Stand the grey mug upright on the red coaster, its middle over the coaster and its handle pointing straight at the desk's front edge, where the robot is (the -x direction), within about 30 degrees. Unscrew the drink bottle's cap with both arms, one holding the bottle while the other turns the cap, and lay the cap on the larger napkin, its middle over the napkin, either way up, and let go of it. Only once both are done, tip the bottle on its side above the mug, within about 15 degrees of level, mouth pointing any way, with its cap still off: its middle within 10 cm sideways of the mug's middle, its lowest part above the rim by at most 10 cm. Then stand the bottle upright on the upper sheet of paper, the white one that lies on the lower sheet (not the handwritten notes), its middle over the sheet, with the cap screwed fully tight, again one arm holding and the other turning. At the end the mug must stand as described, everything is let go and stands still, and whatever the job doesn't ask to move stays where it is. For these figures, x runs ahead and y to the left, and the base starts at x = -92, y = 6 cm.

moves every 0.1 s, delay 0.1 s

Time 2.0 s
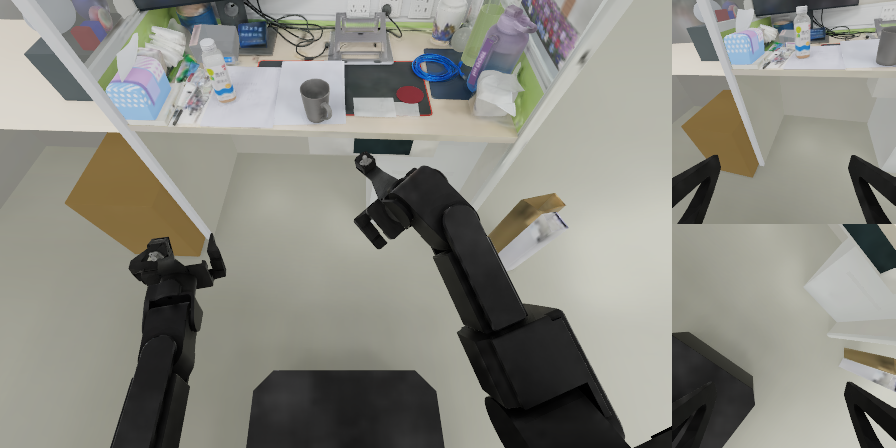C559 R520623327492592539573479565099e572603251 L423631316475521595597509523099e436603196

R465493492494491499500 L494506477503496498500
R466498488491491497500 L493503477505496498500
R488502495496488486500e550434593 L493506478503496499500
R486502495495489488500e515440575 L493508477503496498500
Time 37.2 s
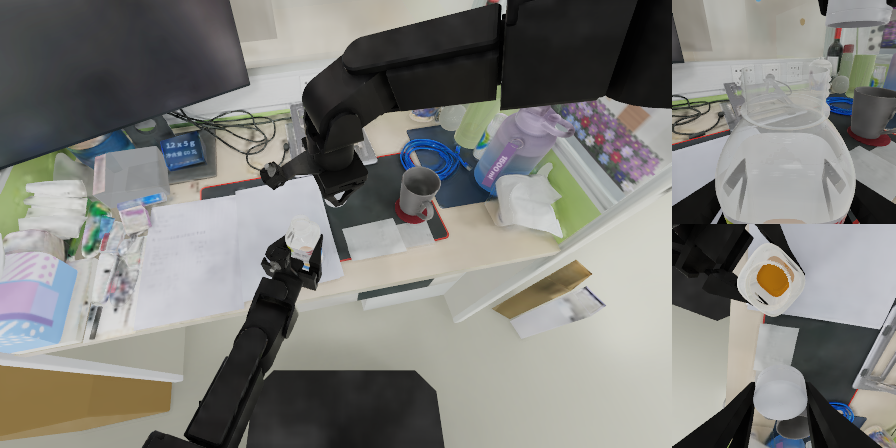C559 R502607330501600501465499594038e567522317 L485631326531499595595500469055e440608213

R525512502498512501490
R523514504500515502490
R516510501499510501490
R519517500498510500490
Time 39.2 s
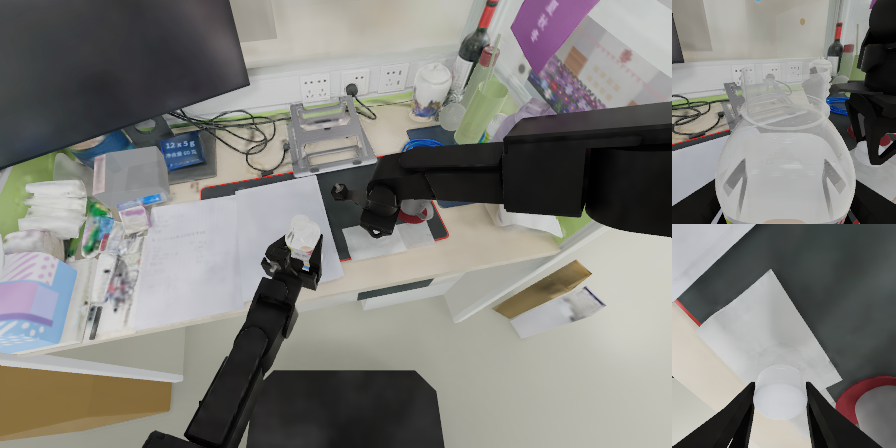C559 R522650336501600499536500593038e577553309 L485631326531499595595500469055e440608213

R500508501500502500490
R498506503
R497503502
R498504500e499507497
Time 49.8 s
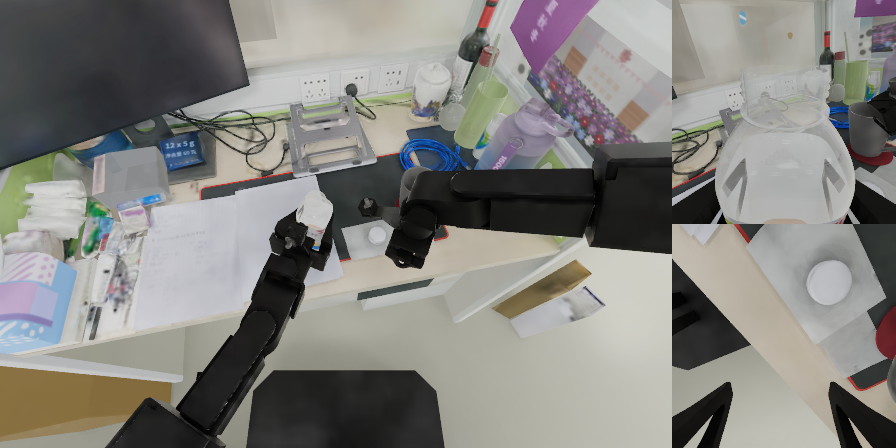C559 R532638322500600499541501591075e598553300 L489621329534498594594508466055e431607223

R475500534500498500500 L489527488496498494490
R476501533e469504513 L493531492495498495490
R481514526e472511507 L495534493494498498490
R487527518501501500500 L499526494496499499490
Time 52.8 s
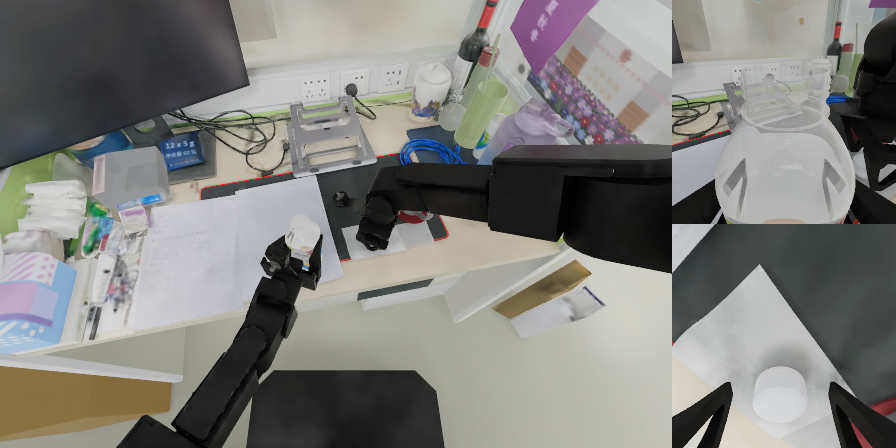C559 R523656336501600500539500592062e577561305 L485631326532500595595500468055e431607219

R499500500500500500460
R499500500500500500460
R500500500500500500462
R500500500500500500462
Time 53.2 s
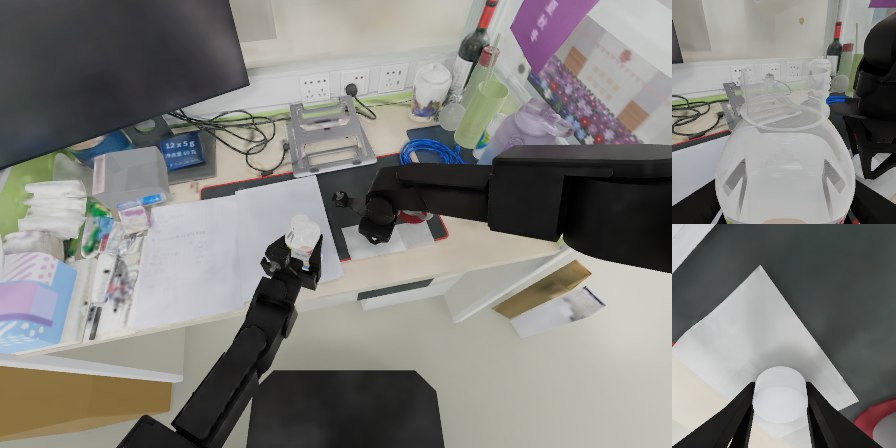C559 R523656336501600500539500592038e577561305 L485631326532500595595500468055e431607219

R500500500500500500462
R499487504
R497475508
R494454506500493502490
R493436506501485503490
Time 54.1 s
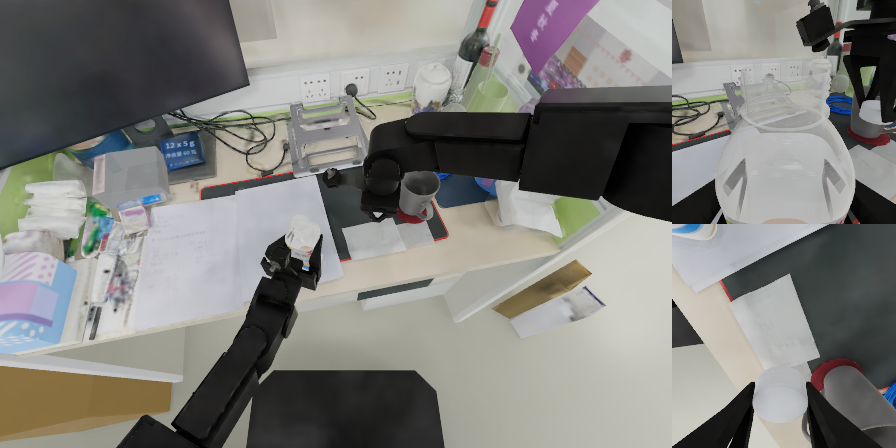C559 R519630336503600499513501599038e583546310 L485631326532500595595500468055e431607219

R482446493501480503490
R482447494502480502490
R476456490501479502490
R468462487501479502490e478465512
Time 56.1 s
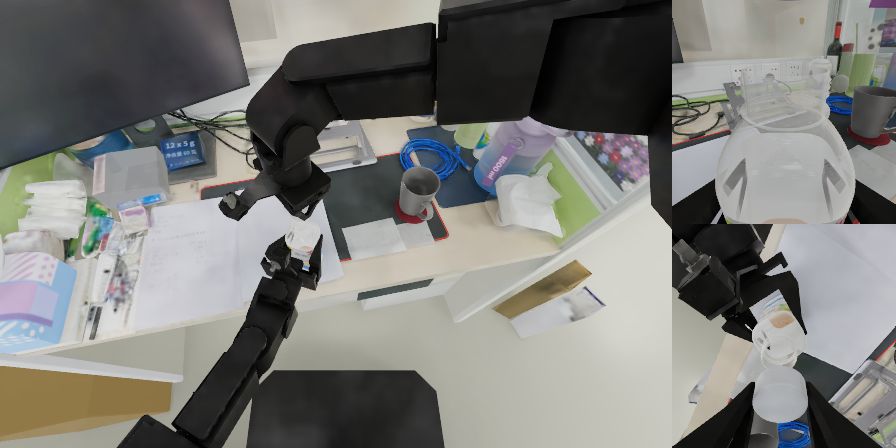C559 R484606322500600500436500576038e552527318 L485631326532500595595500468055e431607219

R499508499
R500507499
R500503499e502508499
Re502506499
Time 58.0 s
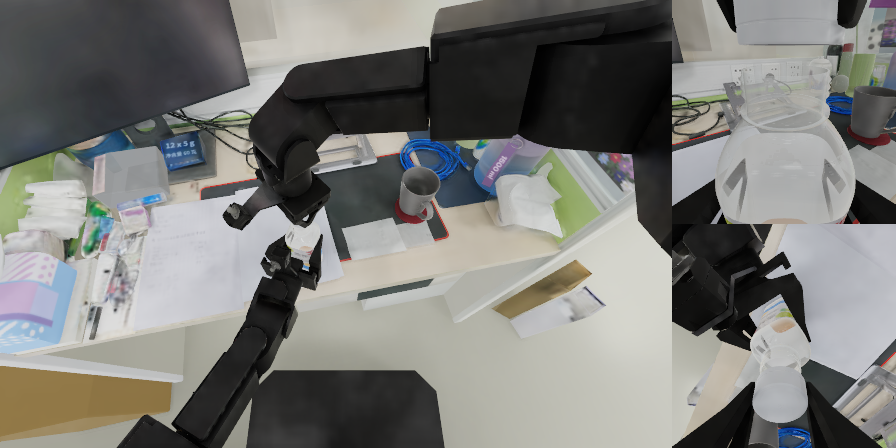C559 R484611321501600500435500576038e552532317 L485631326532500595595500468055e431607219

R500509497
R500510497
R500510498
R501508499e500510498
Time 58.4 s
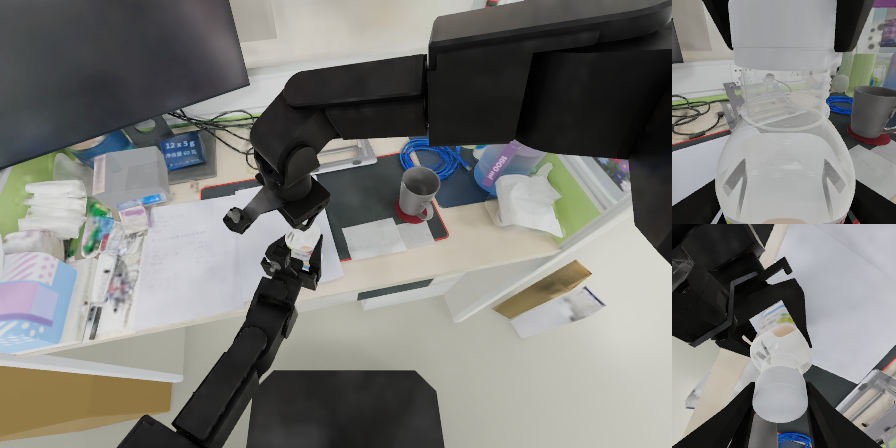C559 R483613321500600500435500576038e552533317 L485631326532500595595500468055e431607219

R501506499e501508499
R501504499
R501503500
R501503499
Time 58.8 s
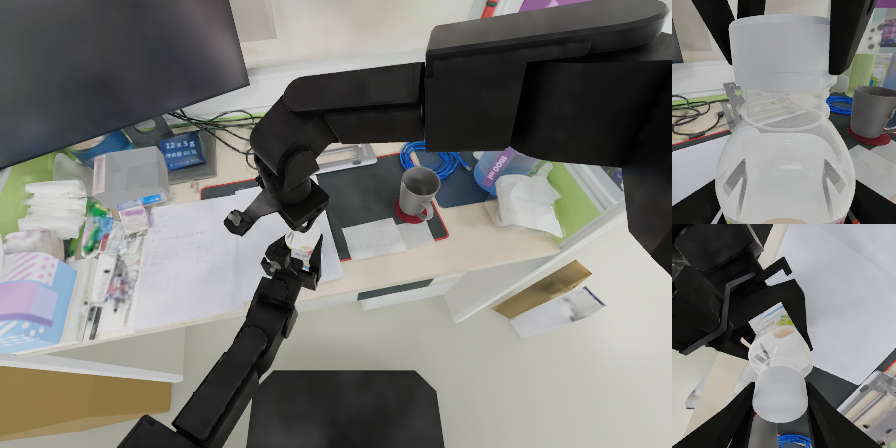C559 R483614320500600500436500576038e552535317 L485631326532500595595500468055e431607219

R501503499
R501502499
R501502499
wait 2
R500502500500508500490
R500503500500516500490
R500503498500518501490
R502502498500518501490
R502502498500519501490
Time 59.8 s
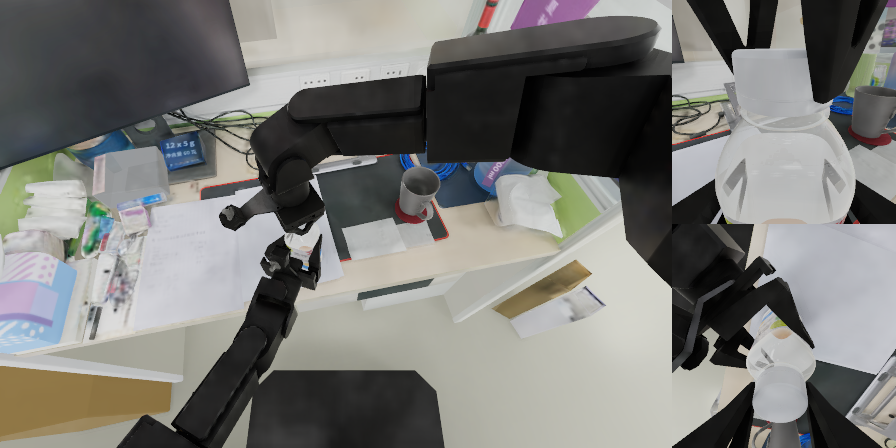C559 R483616321501600501457500590038e553539316 L485631326531500595595500469055e431607219

R502502497499519501490
R502501497499527502490e510505499
R502500497500536502490e510506498
R503498497501540500490
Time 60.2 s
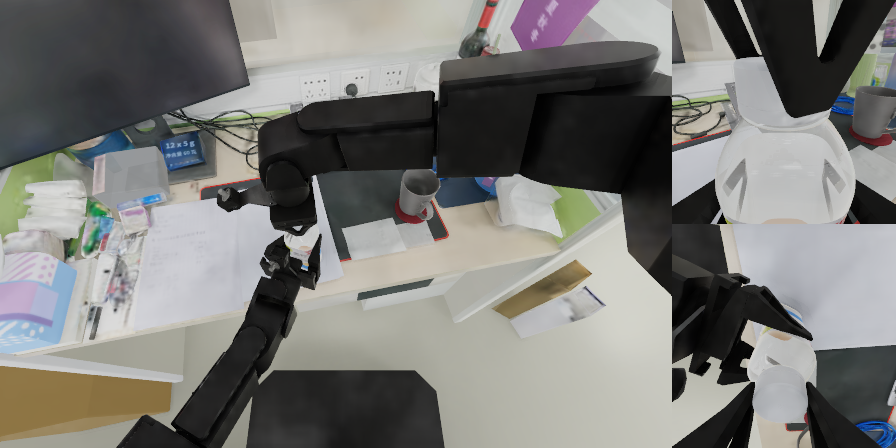C559 R482616321500600501499499600038e556544315 L485631326531500595595500469055e431607219

R502498496499543501490
R502499496498542502490
R502500496499540502490e498508498
R501500495500535501490e492501500
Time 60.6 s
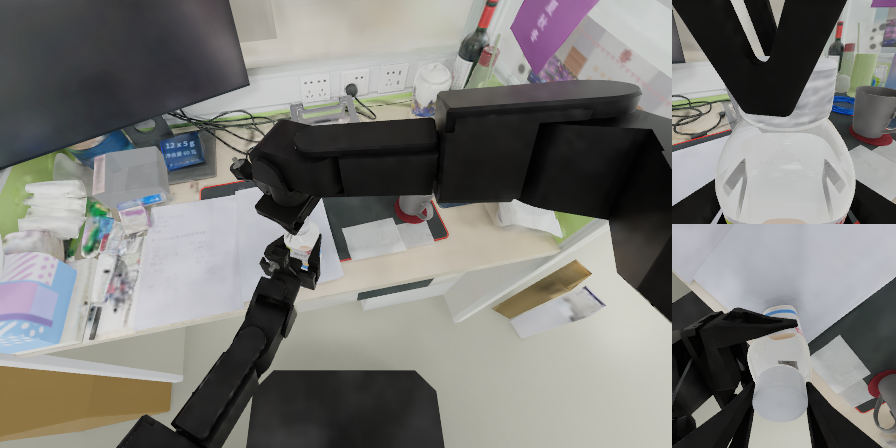C559 R483616321498600499563502578038e557549313 L485632326531500595595500469055e431607219

R501500495501529498490
R500499496500525499490
R499499496499522501490
R499500496500519501490e492499500
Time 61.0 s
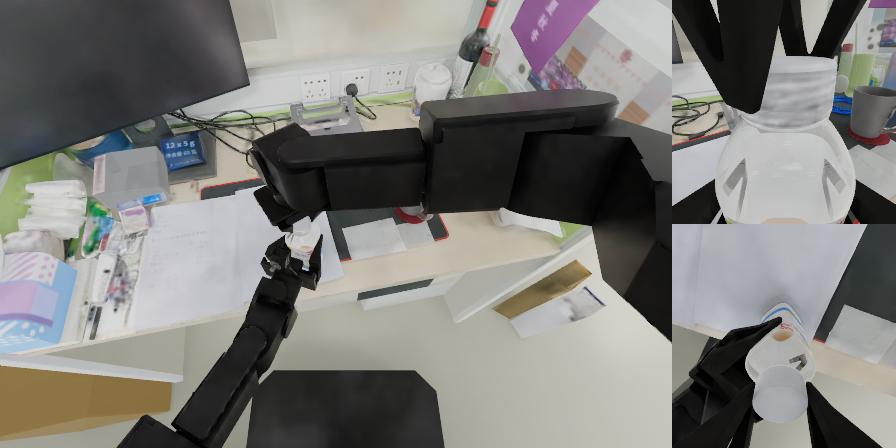C559 R483616321501600501586499551038e554551312 L485631326532500595595500468055e431607219

R499500497500516501490e492496501
R500500500500500500490
R500500500500500500490 L498500501
R503499501501503499490
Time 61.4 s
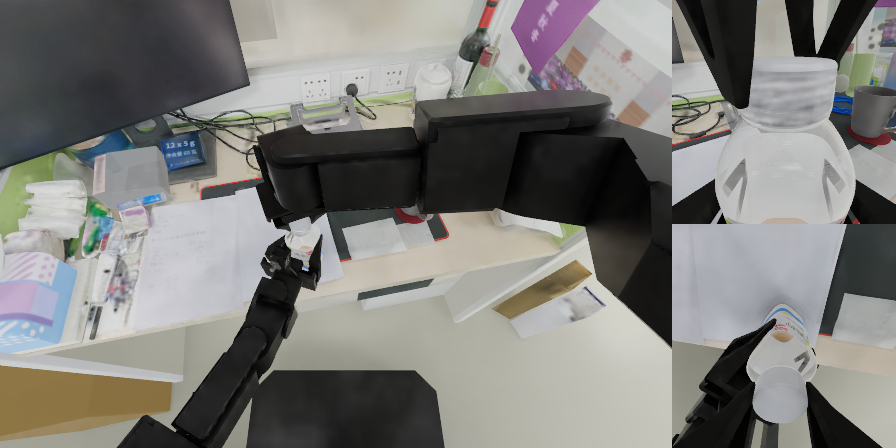C559 R483616321499600500593501536038e552551312 L485631326532500595595500468055e431607219

R502499500
hold
hold
R501499500500500500528 L499500500500500500532
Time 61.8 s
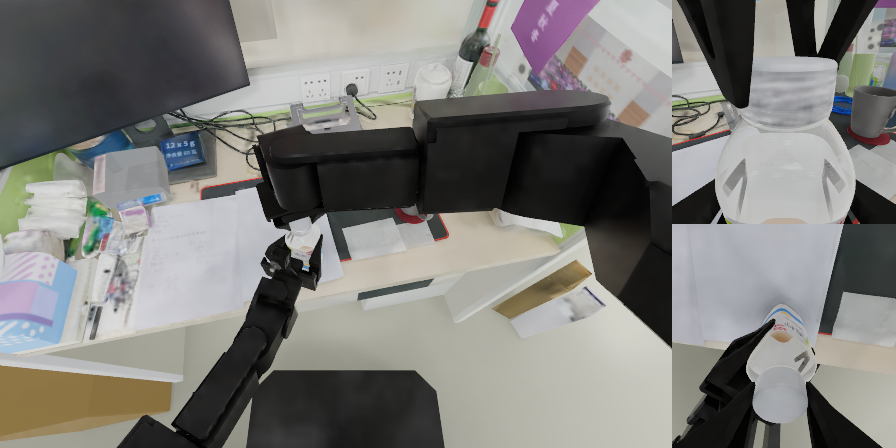C559 R483616321499600501594500535038e552551312 L485631326532500595595500468055e431607219

R501499500500500500528 L499500500500500500531
R500499500500500500525 L499499501501500500527
R500499500500500500507 L500492503502500499508
L500491504
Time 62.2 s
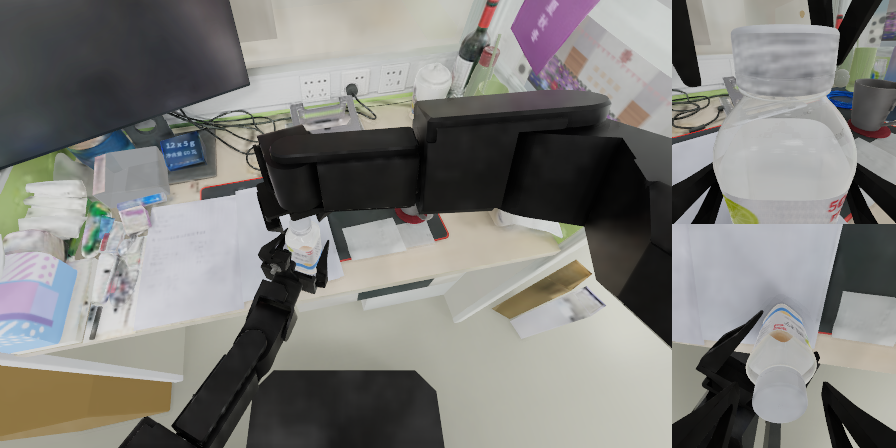C559 R483616321500600500594500534064e552551312 L485634325532502595595500468084e431607218

L500492503
L500494503
R498495501500499500511 L499494497
R496490503500499500511 L497495491
R497482505501500500506 L494497479
R496475506 L489503468
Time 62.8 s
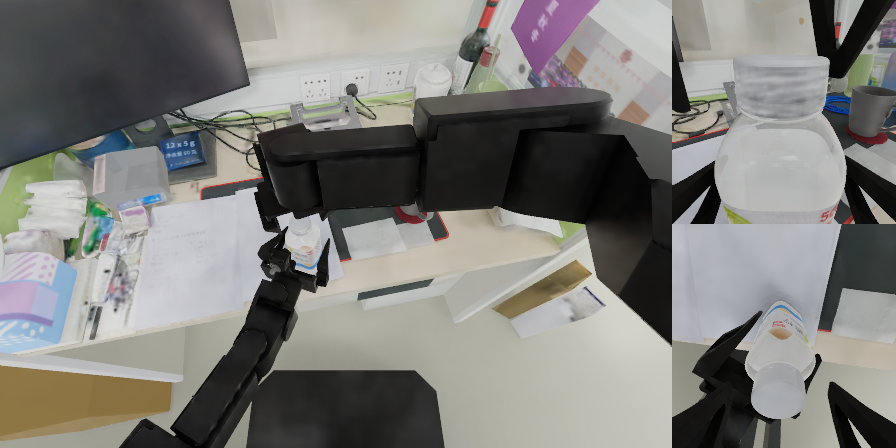C559 R484614322501600499594500534074e552548313 L486631323532499595595499468085e430606215

R494474502e496473508 L485504466
R493477499e496475507 L485503473
R495480502503497501500 L487500480
R495486499 L490499484
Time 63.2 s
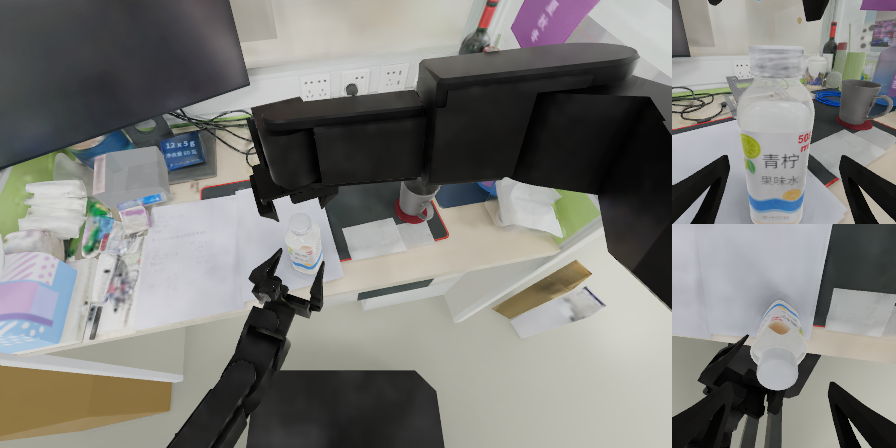C559 R484606323500600500594500534074e552541315 L483632312532500595595498468085e428604207

R496491497 L491501489
R496490499 L492501490
R496489499e497484503 L491501491
R497488499e497483503 L491501489
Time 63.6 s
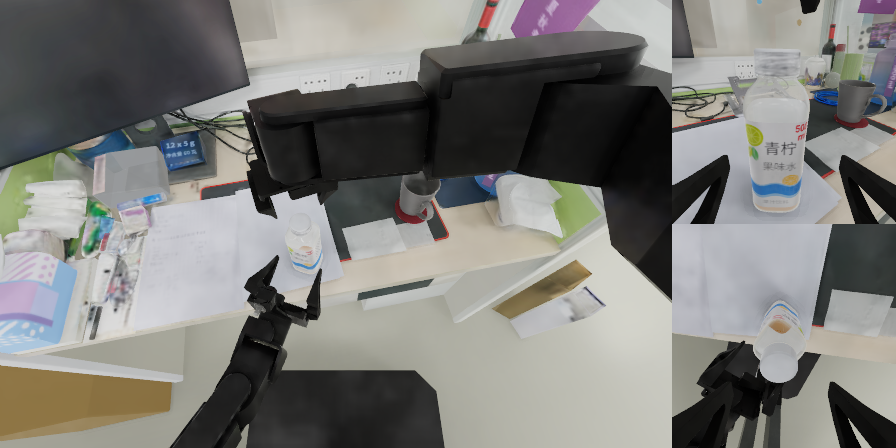C559 R483605321500600497594501533074e552538316 L481632309532500595595498468085e426603204

R497487503503499500500 L491502490
R496490500 L492501490
R495492498 L492501491
R495491498 L493502492
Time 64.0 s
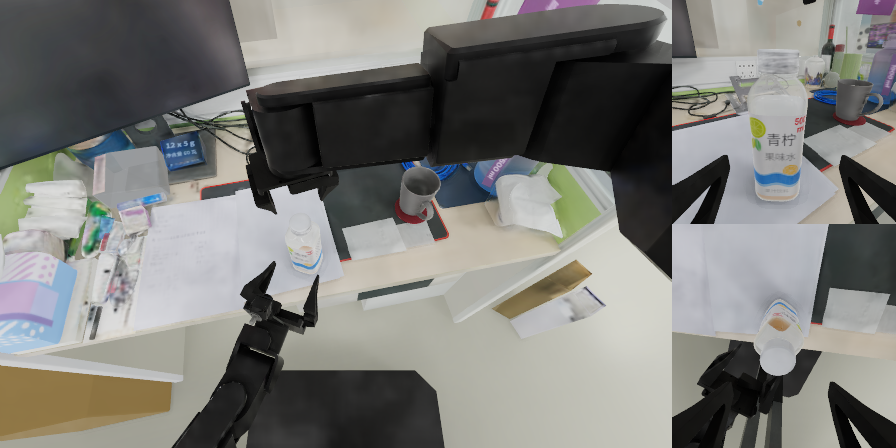C559 R484602323500600499594500533074e551535317 L480632306532500595595498468085e425602202

R495493499 L493502495
R495495498 L494501497
R495495499e497494501 L494501498
R495495499e497493501 L494501498
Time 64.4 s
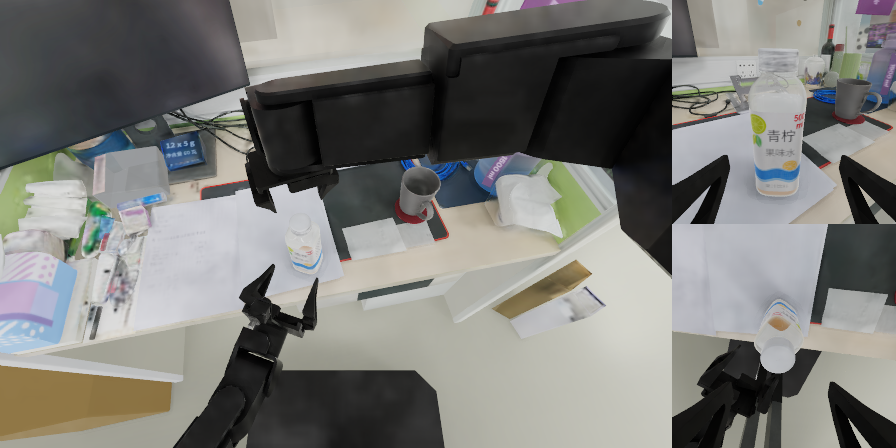C559 R484601322500600498594500533074e551534317 L480632305532500595595499468085e425601201

R496495500 L495502498
R497498499 L498501498
R498500498
hold
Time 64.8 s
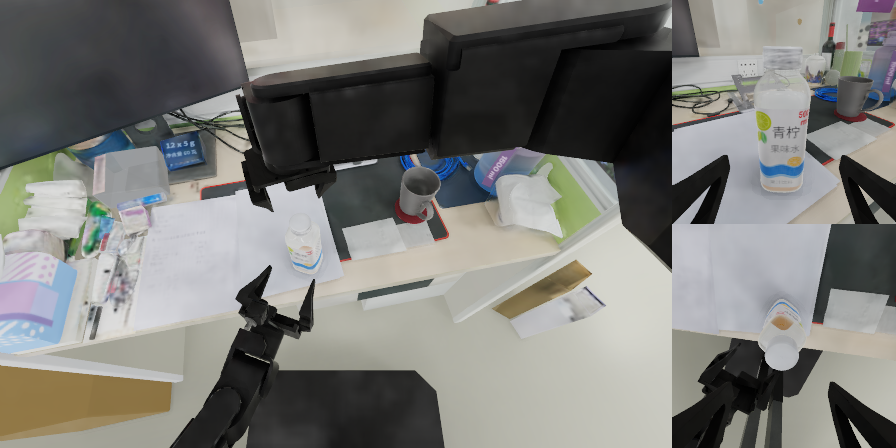C559 R483600322500600500594500534074e551533317 L479632305532501595595499468085e424601200

hold
hold
hold
hold
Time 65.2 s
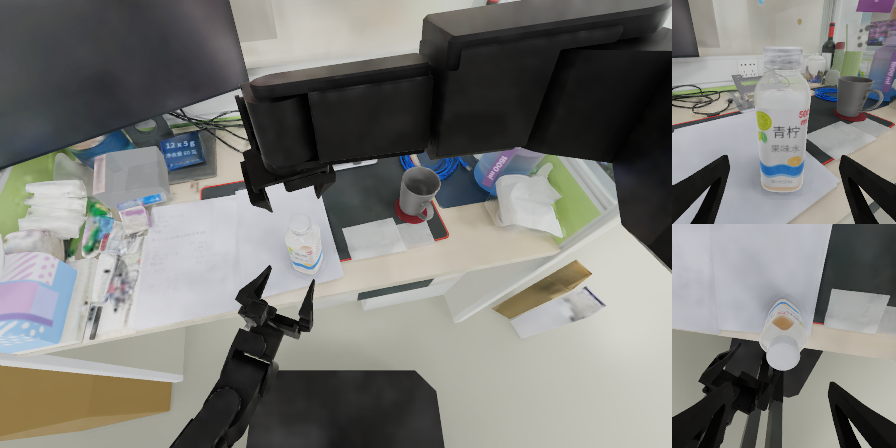C559 R483600322499600500594501534074e551533317 L479632305532501595595499468085e424601200

hold
hold
hold
hold
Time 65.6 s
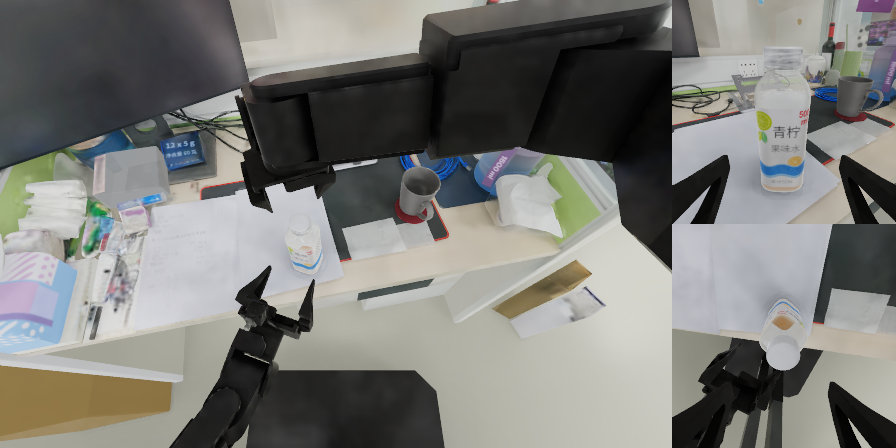C559 R483600322500600500594500534074e551533317 L479632305532501595595499468085e424601200

hold
hold
hold
hold
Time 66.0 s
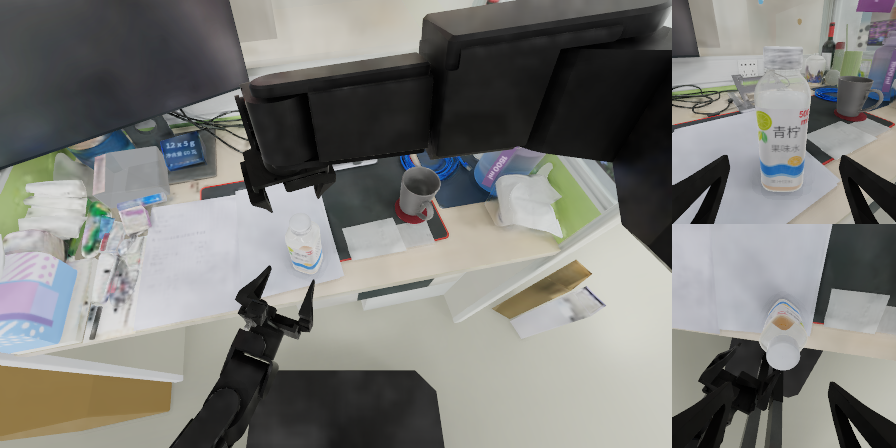C559 R483600322500600500594500534074e551533317 L479632304532501595595499468085e424601200

hold
hold
hold
hold
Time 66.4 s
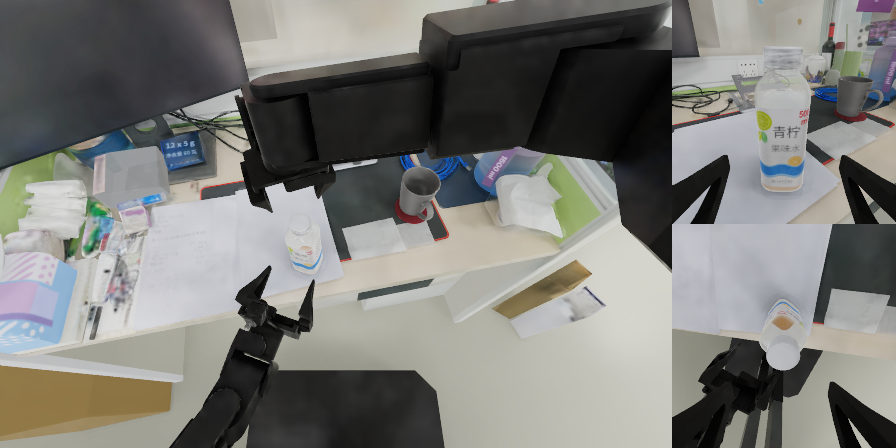C559 R483600322500600500594500534074e551533317 L479632304532501595595499468085e424601200

done
